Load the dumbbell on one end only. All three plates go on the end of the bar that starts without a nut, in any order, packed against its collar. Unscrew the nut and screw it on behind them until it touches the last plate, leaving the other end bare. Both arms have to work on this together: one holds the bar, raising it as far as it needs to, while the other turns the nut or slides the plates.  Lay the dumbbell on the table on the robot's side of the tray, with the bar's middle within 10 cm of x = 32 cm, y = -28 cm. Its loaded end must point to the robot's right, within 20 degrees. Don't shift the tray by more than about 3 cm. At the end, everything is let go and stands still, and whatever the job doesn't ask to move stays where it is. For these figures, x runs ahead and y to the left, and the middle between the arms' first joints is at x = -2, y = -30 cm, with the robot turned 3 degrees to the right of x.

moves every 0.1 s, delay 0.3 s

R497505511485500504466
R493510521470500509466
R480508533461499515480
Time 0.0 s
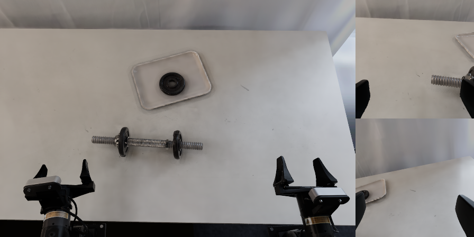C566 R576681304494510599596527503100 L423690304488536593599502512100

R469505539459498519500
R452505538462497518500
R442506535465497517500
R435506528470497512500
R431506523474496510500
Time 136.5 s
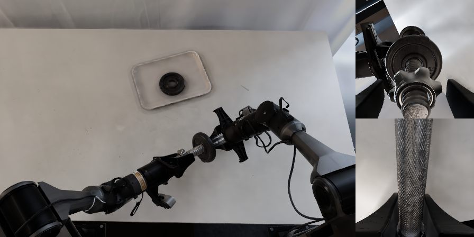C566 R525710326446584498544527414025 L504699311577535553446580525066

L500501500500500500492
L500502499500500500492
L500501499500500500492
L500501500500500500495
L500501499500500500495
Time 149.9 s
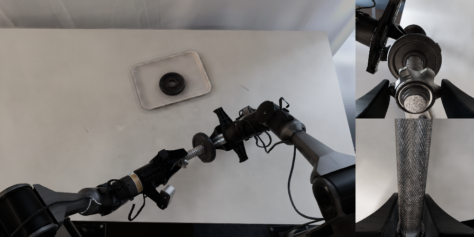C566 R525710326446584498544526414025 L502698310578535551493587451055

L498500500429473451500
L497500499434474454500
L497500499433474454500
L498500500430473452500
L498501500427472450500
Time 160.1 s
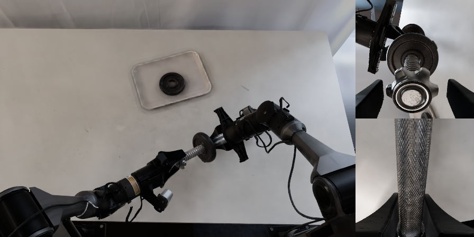C566 R526710326446584498544527414025 L500698309577535553459591499070

L501497502
L502497502
L502498502
L502498501
hold
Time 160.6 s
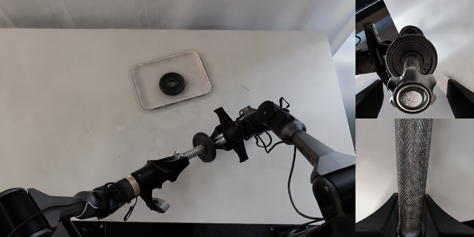C566 R526710326446584498544527414025 L500698309577535554446580525070

hold
hold
hold
hold
L500500500500500500495
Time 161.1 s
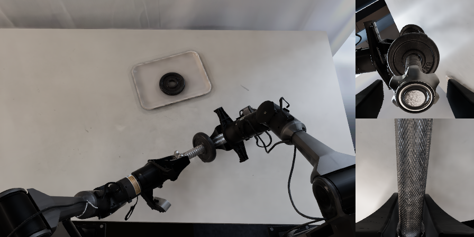C566 R526710326446584498544527414025 L501698309577534554446580525070

L500500500500500500495
L500500500500500500492
L500500500500500500492
L500500500500500500492
L500500500500500500492
L500501500500500500492
L500500500500500500492
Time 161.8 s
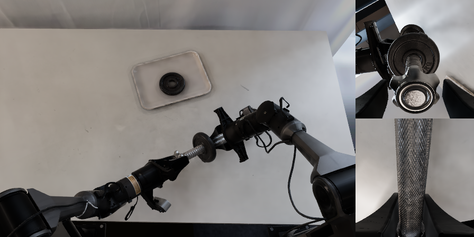C566 R526710326446584498544527414025 L501698309577534554446580525057

L499501500500500500492
L499501500500500500495
L499501500500500500495
L499500500481493486506
L498500500461486472500
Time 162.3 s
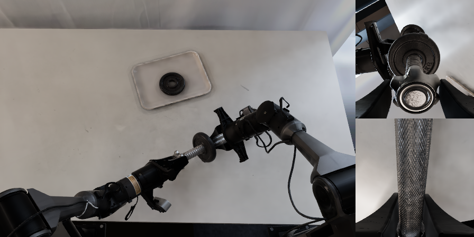C566 R526710326446584498544527414025 L501698309577534554446580525052

L499500500442479459500
L499500499433475453500
L500501499429474451500
L500501499428473450500
L499501500428473450500
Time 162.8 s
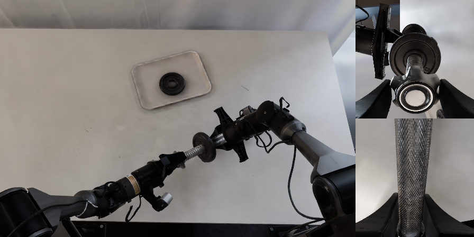C566 R526710326446584498544526414025 L501697309578535553478593471052

L500501500428473450500
L499501500431474452500
L498500499434475454500
L498501499433475454500
L498501499431474452500
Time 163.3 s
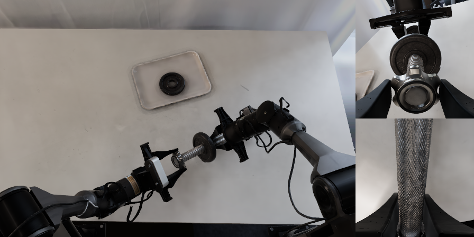C566 R526710326446584498544527414025 L500698309579533551548518414052

L499501499429473451500
L499501499428473451500
L499501499428473451500
L499501499428474451500
L500501499451482467500
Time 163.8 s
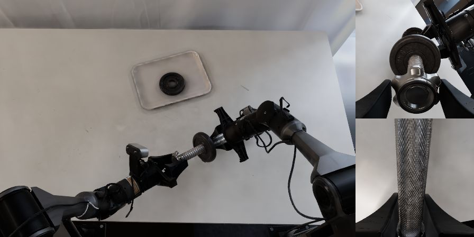C566 R526710326446584499544527414025 L500698309580531552550419471052

L500500500474490483500
L500500500492497495500
hold
hold
hold
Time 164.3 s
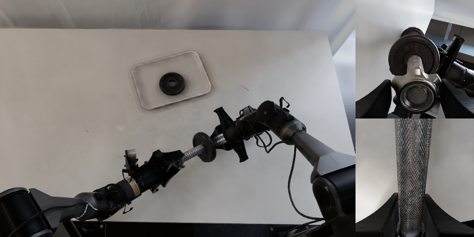C566 R526710326446584499544527414025 L500698309579530553511407536052

L500500500500500500519
L500501500500500500519
L500500500500500500511
hold
hold
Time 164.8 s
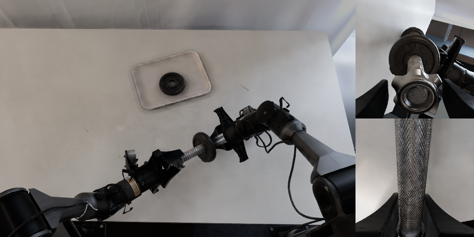C566 R525710326446584498544527414025 L500698309579530553510408537069

hold
L500500500525510517500
L500500500551519535500
L500499500571527549500
L500499500578529553500
L501500499579530554500
L501500499580531555500
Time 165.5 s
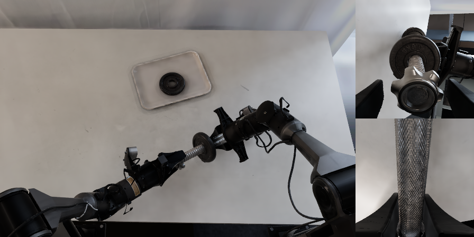C566 R525710326446584498544527414025 L500698309579531552539408494070

L500501498580531555500
L500501498579531555500
L501501498579531555500
L500501498579531555500
L500501499579530555500
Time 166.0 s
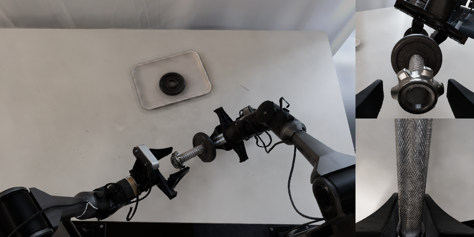C566 R525710326446584498544527414025 L500698309579533551552509415070

L500500499579530554500
L501499499578530554500
L500499500578530554500
L500499500553521537500
L500499500528511519500
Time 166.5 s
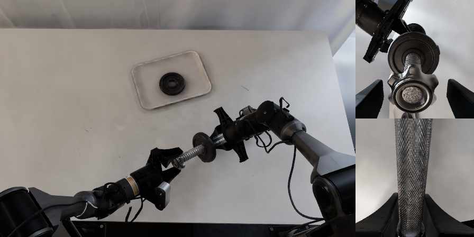C566 R525710326446584498544527414025 L500698309578535553482592465070

L501499500509504506500
L501499500503501501500
hold
hold
hold
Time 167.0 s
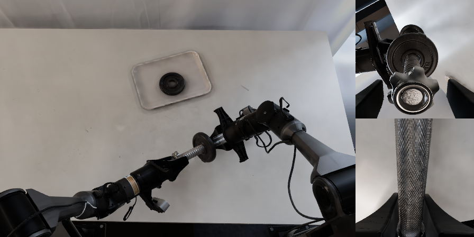C566 R525710326446584498544527414025 L500698309577534554446581525070

L500499500500500500495
L500499500500500500495
L500499500500500500492
L500499500500500500492
L500499500500500500492
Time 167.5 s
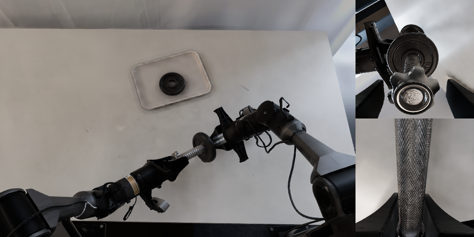C566 R525710326446584498544527414025 L500698309577534554446580526066

L500499500500500500492
L500500500500500500492
L499502499500500500492
L499502499500500500495
L499501499500500500495
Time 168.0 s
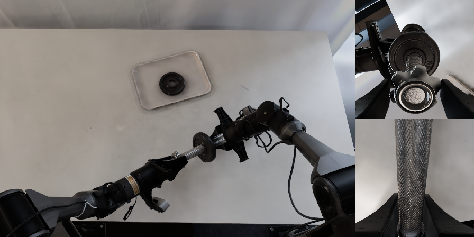C566 R525710326446584498544527414025 L500697309577534554447580526055

L499501499480493487506
L498501499460486473500
L498501499438477457500
L499501498425472449500
L499500499419470444500
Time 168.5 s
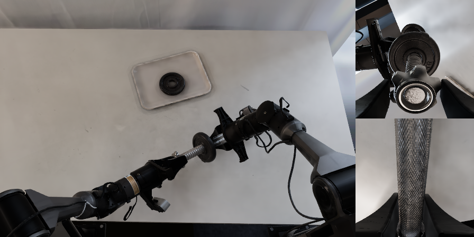C566 R525710326446584498544527414025 L500697309577534554455589509055

L499501499416468442500
L499500499422471446500
L498500498429473451500
L498500499428472450500
L498500499423470447500
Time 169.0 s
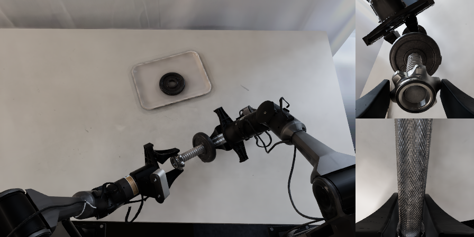C566 R525710326446584498544527414025 L499697309579534551531549419055

L499500499418468443500
L499500499416468442500
L498500500416468442500
L499500500416468442500
L499500500442477460500
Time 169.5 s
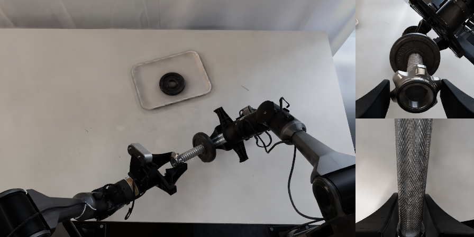C566 R525710326446584498544527414025 L499698308580532551559442444055

L499501500469487479500
L499501500489495493500
L499501501497499499500
hold
hold
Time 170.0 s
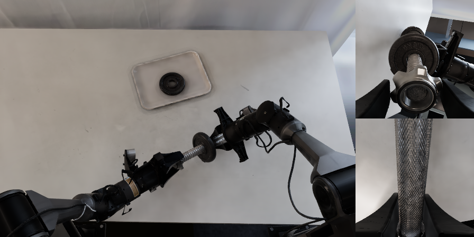C566 R525710326446584498544527414025 L499698308579530553515406530055

L499501500500500500516
L499500500500500500516
L500500500500500500510
hold
hold
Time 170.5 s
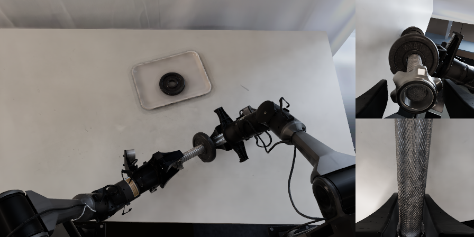C566 R525710326446584498544527414025 L499698308579530553515406531069

hold
L500500500525509517500
L500500500550519534500
L500500500569526548500
L500500499576529552500
L500500499577529553500
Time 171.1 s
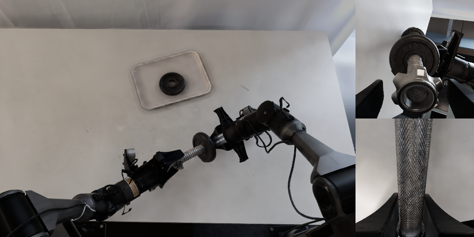C566 R525710326446584498544527414025 L499698308579530553530405510069

L500501499578530553500
L500501499578530553500
L500501499578530554500
L500501498577529553500
L500501499577529553500
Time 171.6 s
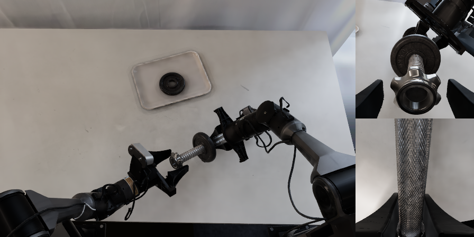C566 R525710326446584498544527414025 L499697309580532551557487419069

L500501500577529553500
L500501500577529553500
L500500500577529553500
L501499500577529553500
L501498501552519535500
